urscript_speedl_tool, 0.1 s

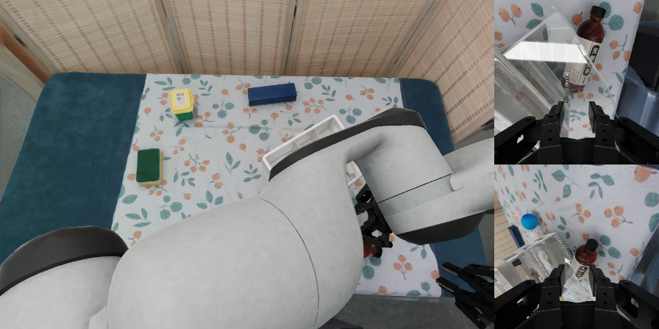R 425 672 31, -50 66 56, -1 64 -76, 30. L 231 631 143, -26 96 0, -1 0 -100, 31. Camera 845, -1 91 40, 100 1 0

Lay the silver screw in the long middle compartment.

speedl(in_tool([0.000, 0.000, 0.000, 0.00, 0.00, 0.00]), a=5) # right
rq_move(165) # right
speedl(in_tool([0.018, -0.008, 0.075, -0.02, 0.03, -0.03]), a=5) # left
rq_move(162) # left
